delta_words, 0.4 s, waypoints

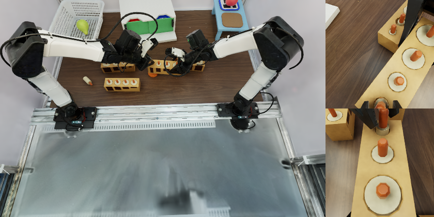R 47 680 520, -75 66 5, 9 3 100, 52. L -63 638 528, 60 69 40, 55 1 -83, 24. Camera 746, 0 92 39, 100 0 0

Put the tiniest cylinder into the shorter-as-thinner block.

R tipaway 0 close 41 L right 1 up 1 tipaway 0 close 24
